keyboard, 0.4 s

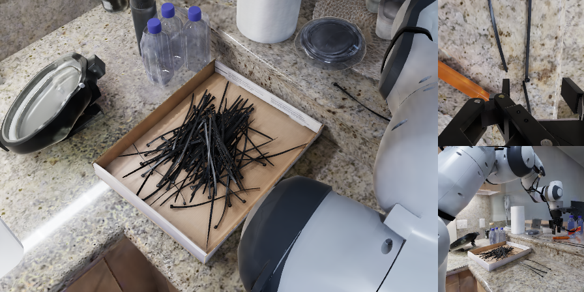R 408 671 513, 2 100 6, -73 6 -68, 60. Camera 861, 0 82 57, 100 0 0

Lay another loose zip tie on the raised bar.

> a22 r28 s25 z28
